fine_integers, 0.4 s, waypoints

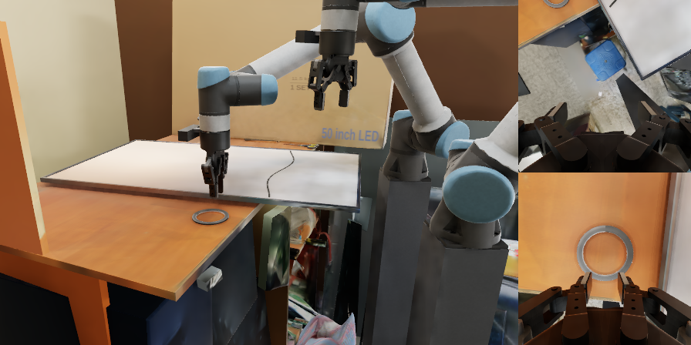R 608 166 83, 1 1 -100, -21 -98 -1, 32. L 333 230 307, 3 0 -100, -68 -73 -2, 85. Camera 453 1097 430, 5 -95 -31, -100 -5 0
60760,16643,8343,-31182,3241,-81,3210,33337,22970,30736,-29106,11428,-404,8491

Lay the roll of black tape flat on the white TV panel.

63374,20731,3518,-31202,3183,-41,3207,33329,22973,30720,-29106,11428,-398,8491
